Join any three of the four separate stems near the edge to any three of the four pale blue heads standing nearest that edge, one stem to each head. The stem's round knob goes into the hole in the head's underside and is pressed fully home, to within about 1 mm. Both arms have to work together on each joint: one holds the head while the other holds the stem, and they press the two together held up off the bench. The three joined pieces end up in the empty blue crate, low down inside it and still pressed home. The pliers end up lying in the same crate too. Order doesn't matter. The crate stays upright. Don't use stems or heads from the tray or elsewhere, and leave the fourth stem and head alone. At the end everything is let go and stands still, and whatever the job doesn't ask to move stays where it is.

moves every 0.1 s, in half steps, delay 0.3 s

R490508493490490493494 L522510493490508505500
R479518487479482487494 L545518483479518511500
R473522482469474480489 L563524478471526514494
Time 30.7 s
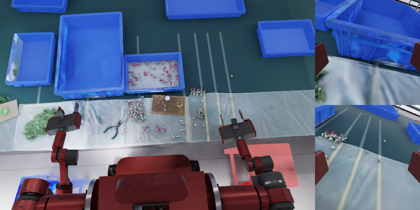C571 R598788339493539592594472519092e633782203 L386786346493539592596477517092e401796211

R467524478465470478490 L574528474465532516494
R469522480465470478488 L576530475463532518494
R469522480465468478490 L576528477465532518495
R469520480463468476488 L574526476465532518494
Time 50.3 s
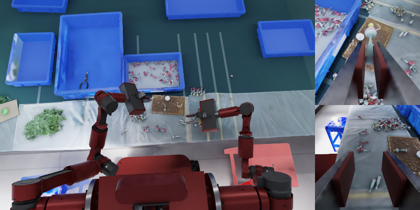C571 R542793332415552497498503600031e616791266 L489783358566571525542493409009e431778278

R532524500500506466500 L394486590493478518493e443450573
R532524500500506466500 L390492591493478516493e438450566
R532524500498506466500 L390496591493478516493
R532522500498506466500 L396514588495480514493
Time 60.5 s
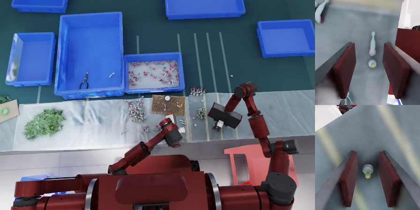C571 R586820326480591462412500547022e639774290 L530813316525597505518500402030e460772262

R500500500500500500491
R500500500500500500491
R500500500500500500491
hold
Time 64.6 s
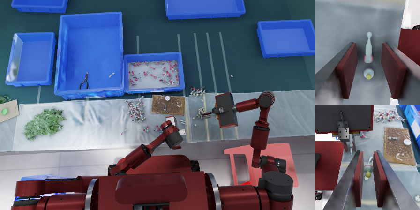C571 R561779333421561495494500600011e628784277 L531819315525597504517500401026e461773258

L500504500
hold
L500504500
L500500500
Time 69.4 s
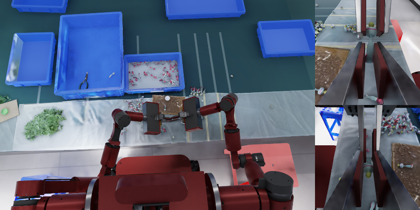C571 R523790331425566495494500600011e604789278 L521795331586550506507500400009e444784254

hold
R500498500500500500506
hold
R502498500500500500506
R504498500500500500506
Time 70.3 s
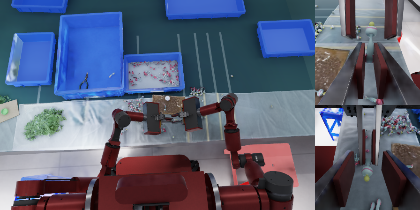C571 R523790331424565495494500600030e605789278 L521795331586550506507499400009e444784254

R542474503500500494500 L399462578491468523493
R552478503501500490500 L399462578491468523493
R548500503503500482500 L399464578491470523493
R540522502501500476500 L397464580491470523493
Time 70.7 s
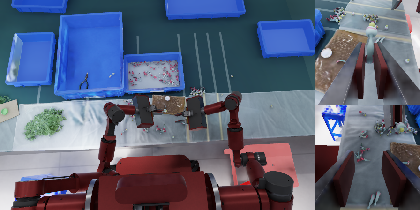C571 R528786331425566495494501600030e607788280 L506789343577561516525494403009e443782262

R530532500502500474500 L397468580491472521493
R528534500502500472500 L395474580493474520493
R526534500502500472500 L393482582493478516493e443468575
R526534502502500474500 L393488582493480514493e435468572
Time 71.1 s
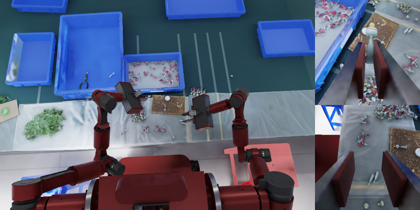C571 R537787331434575495494501600030e612785285 L484782359561575527547494412009e440775277

R526536502502500474500 L393492582495482514493
R526536500502500474500 L393494580495482514493
R526534500502500474500 L391498579495482514493
R526534500502500472500 L393500580495484512493
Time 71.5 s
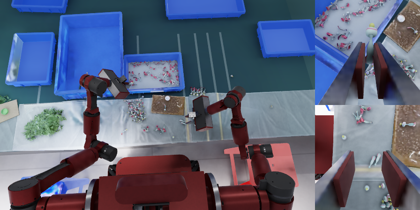C571 R542793331449586496494501600030e613783288 L464779374548582531560495420009e430769291

R526536500502500472500 L397524576495484510493
R526536502502500474500 L401544574495486510493
R526534500502500474500 L420574557498490508493
R526534500502500474500 L439602542498494504493
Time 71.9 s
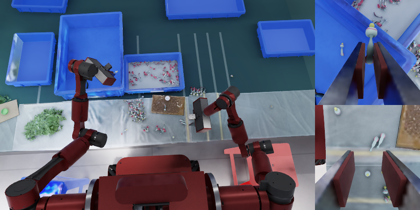C571 R548802331469595498494501600031e614781291 L439780392535588533571498430009e417761303

R524532501501500476500 L458612531
R520530501501500478500 L471618522
R516522499501500482500 L477598515
R514516499501500486500 L481574511
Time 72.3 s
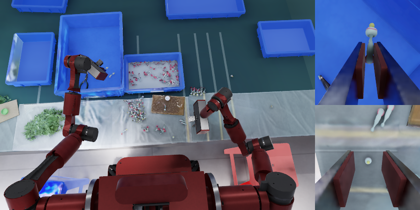C571 R554810331488599499494500600031e614780293 L424797404529590533575500434009e407758306

R508508500500500494500 L490536505
L496508502
hold
hold
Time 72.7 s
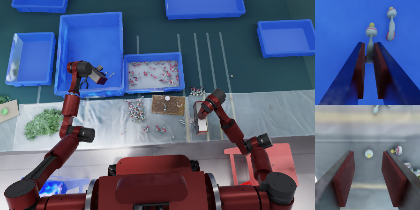C571 R557814331499600500494500600031e613780294 L420817407529590532575500434009e403760305

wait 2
L500500500500500500518
L500500500500500500518
L500500500500500500506
hold
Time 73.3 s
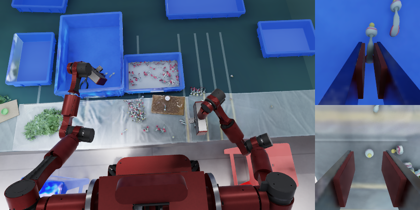C571 R557814331500600500494500600031e613780294 L419818406528590532575499434009e403760305

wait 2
R500516502500500500494
R500532502500500500494
R500530500 L506470496
R500524500 L512442493
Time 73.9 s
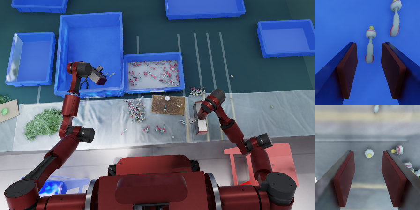C571 R557814331500600500494500600031e613780294 L419818406528590532575499434026e403760305

R500518500 L519408491
R500512500 L523382487
R500508500 L541378479502506500500
R502506500 L556384469502512498500
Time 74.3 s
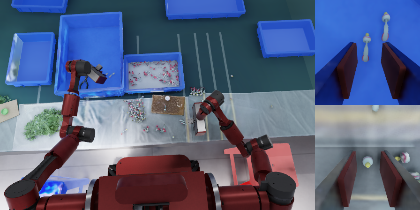C571 R557819332499600500494500600026e614781292 L420812406529590532575499434026e403760305

R500502500500500500475 L581414455500522496500
R500500500500500500475 L600442444502532494500
R500500502502498500491 L614472435502540492500
R500500504502498500491 L616494431500542492500
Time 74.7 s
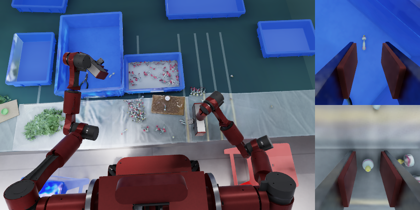C571 R557821331499600499494501600018e614782291 L430785400531590531571499430026e410756308

R500502502500500500491 L619506429500540494500
L619510429500540492500
R500474502 L617520429500540492504e532520476
R500448502 L614526431500538492500e530520476
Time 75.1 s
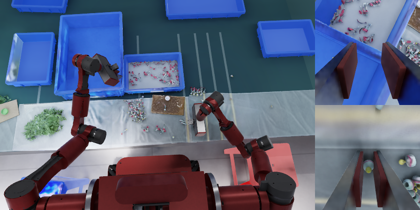C571 R557821331499600500494500600011e614782291 L454779387543588521548498412026e418757305

R502426504499500516491 L612538433500538494500
R502414502498500530491 L610544433502536494500
R506430502499500542491 L608548433500536492500
R506450502499500550491 L608550433500536492500
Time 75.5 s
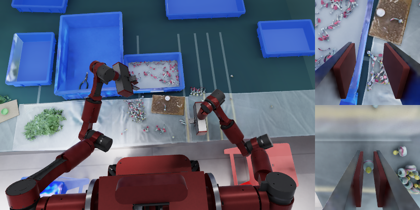C571 R557815331497600499494501600011e615781293 L478783373552585508520497402030e426761301

R510460501497502550491 L608550435500536494500
R508458500495502550491 L608550433500536494500
R506458500495500552491 L606548434500534494500
R506458500497500552491 L604548434500534494500
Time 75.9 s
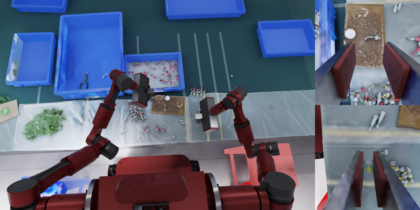C571 R557802332470595498493500600011e621781290 L498792361556583496496498400030e433763296

R508458500497502550491 L589546447500526494500
R506456500495502550491 L575546459500518496500
R506456500495500552491 L552544473500508498500
R508454500497500552491 L535540482
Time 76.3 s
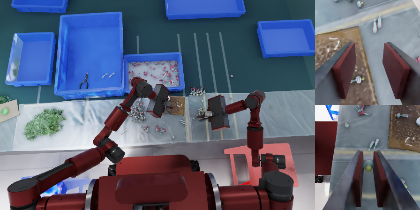C571 R558791332433574496493500600011e627784278 L523804346557580480468500405030e443761293

R506462500497502544491 L517522491
R504468500496500536491 L504506496
R502484500497500518491
R500496500
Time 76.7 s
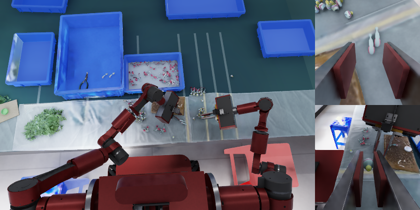C571 R560782333411545494494500600011e627787270 L533812340557579477463500407030e448759292

hold
hold
hold
L510512495500490500495
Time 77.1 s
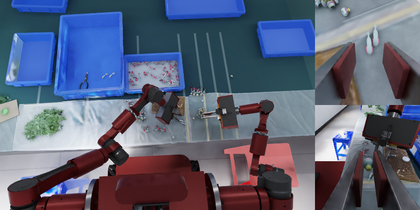C571 R561779333406534494494501600011e626788268 L533813340557579476463499407030e448759291

L519522489500478500495
L519524487500486500500
L515522491
L510514497
L506508496
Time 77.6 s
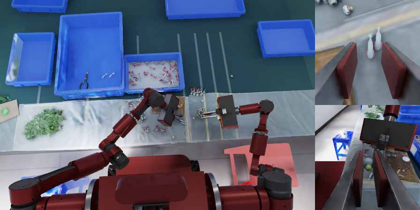C571 R561779333406534494494501600011e626788268 L535815339558579481470499405026e448763288

L504504498
hold
hold
hold
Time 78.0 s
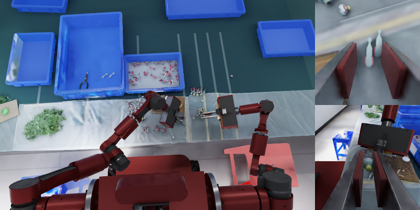C571 R560779333406534494494500600011e626788268 L538818338559579482472500404026e449763286

hold
L498500500
L496500502
L498502502
L500504500
hold
L500502500
L500504500
L500504500
L500504500
L500500500
L500500500
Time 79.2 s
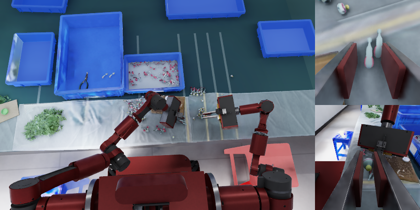C571 R560779333406534494494501600011e626788268 L538819337559579482471500404026e450763286

hold
hold
L500500500500500500475
L500500500500500500475
L500500500500500500493
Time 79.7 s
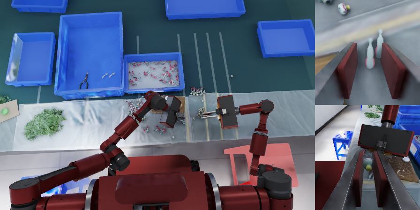C571 R560779333406534494494501600011e626788268 L538819338559579482471500404026e450763286

L500500500500500500493
L500500500500500500493
L500474500
L500448500
L486438495499492482493
L475436488496484464493
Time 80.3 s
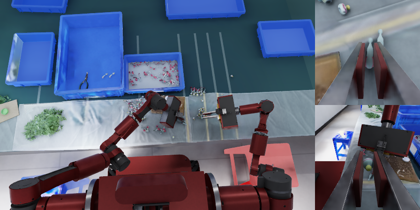C571 R560779333406534494494501600011e626788268 L538819338559579482471500404009e449764286

R482508499 L463460480493482455493
R462516500 L465470480493482453493
R436526498 L463474482493480453493
R418534495 L465470484493480453493
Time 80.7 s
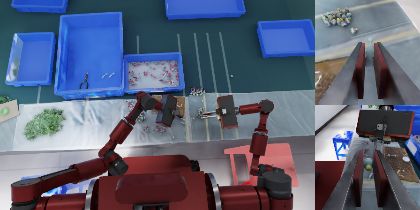C571 R560779333406534494494501600011e625788268 L535806337573567486479503402009e446771278

R410538494 L465470484493480453493
R410538496 L463470484493480453493
R430530496 L469474486492482459493
R448522497 L475480486494486468493
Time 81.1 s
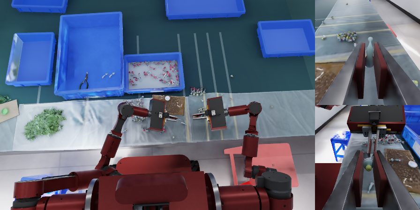C571 R549784332406534494494501600011e619791266 L528800334591541494492504400009e441782263

R474510498 L486490493497492484493
R492502500 L496498498
hold
hold
